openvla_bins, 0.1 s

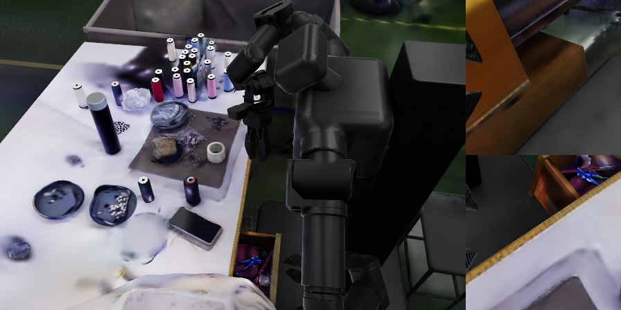R 84 8 1332, 4 90 44, -69 -30 66, 39. L 185 365 1275, -55 5 83, 26 96 11, 30. Camera 1325, 0 -65 -76

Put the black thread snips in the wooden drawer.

128 118 135 130 127 124 95 128 128 128 128 128 128 71
